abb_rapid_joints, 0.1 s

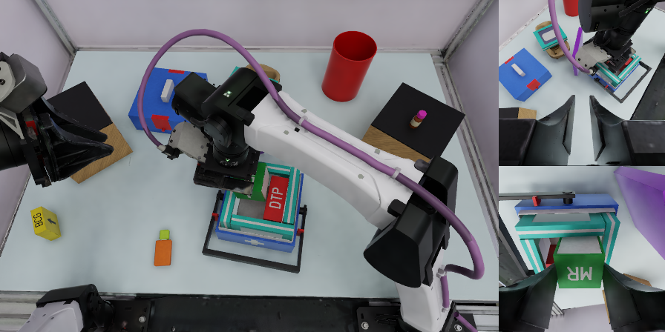R joints 53 122 120 -79 0 -27, 256 18 158, 9 13 -99, 98 -16 7, 60. L joints 10 58 75 -62 57 39, 225 220 333, 54 -76 -37, -81 -58 0, 20. Camera 0 -2 707, 45 2 -89, 2 -100 -1
T_ROB_R: MoveAbsJ [53.1,121.6,119.7,-79.1,-0.3,-27.2], vmax, fine, tool0;
T_ROB_R: g_MoveTo 60.0;
T_ROB_L: MoveAbsJ [9.8,57.9,74.9,-62.0,56.6,39.3], vmax, fine, tool0;
T_ROB_L: g_MoveTo 20.0;

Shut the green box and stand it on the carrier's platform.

T_ROB_R: MoveAbsJ [51.7,114.1,108.2,-67.1,-3.6,-28.4], vmax, fine, tool0;
T_ROB_R: g_MoveTo 18.7;
T_ROB_L: g_MoveTo 19.6;
